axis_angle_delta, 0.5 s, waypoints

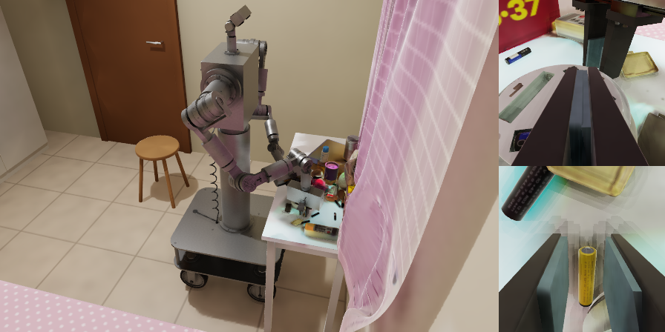R 396 -227 27, 3 13 -99, -95 30 1, 18. L 354 -138 68, 58 -75 -31, -79 -61 -1, 0. Base. Camera 459 -1511 1138, -20 80 -56, 97 24 0

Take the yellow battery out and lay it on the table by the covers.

right position: 0.1 -0.1 -0.7; gripper: 1.8
left position: -0.1 0.1 -0.3; rotation: 0.48 0.88 -0.01 1.7
base: 0.0 0.0 0.0
